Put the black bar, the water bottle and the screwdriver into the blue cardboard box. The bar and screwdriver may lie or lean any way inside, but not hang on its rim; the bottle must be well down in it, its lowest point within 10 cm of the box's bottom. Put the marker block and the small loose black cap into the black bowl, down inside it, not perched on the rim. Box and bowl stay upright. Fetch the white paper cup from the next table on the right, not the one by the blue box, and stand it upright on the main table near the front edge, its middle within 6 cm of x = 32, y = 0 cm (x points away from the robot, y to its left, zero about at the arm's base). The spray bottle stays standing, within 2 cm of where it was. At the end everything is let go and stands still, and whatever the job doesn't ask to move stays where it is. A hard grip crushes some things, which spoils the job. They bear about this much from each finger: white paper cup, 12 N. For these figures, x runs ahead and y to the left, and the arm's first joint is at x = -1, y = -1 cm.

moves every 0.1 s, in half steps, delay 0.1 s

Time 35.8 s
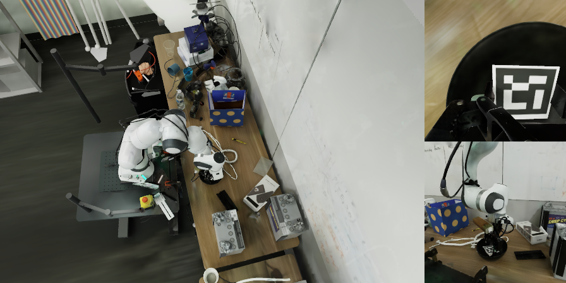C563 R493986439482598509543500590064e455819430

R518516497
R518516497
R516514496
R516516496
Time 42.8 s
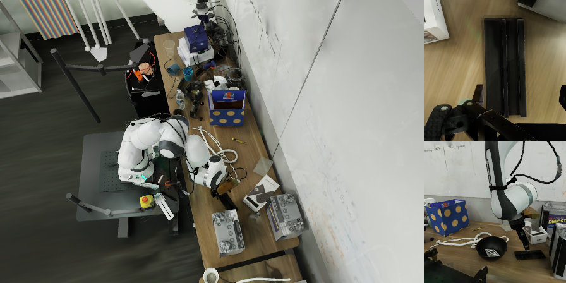C563 R518977398516593468415497448084e455820423

R507530511506492497500
R508528514506492497500
R506524517508494498500
R505518519508494498500
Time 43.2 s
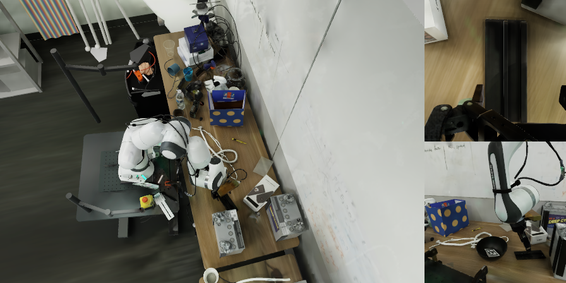C563 R518980396517593468416497446084e457823423

R502514520508494498500
R500510521508496498500
R500510521508496498500
R500510521508496498500
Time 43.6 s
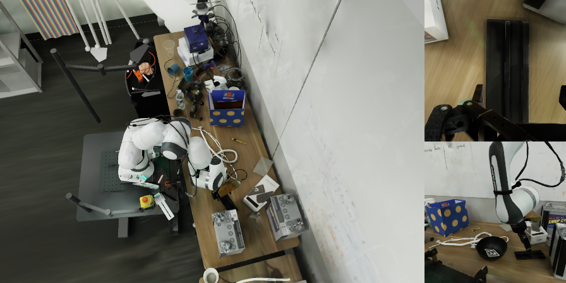C563 R519981396518593468416497445084e458824423

R500508516506496497500
R498506511
R500504504
hold
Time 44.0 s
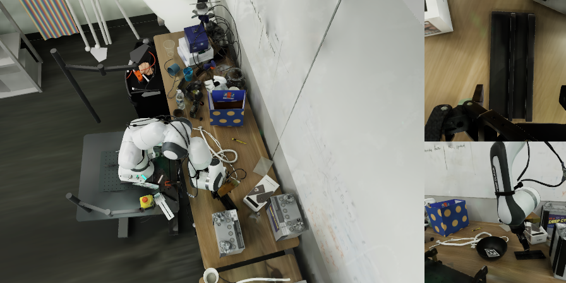C563 R519982399519594471417500444084e458825423

hold
hold
hold
hold
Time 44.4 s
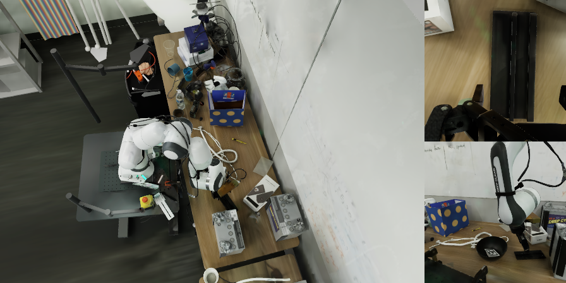C563 R519982399520594472417500444084e459825423

hold
R506520497500504500500
R510538494
R513544494499506502500
R513550494
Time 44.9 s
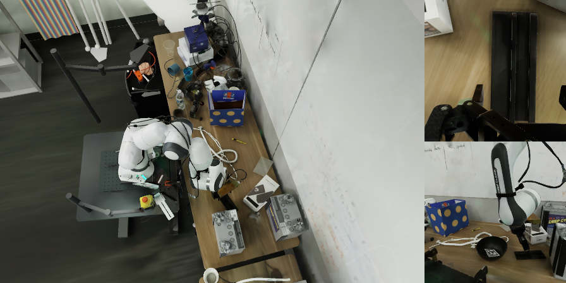C563 R519984398519594471417500445084e459827423

R512546495
R512540495500506500500
R511534497
R510528499
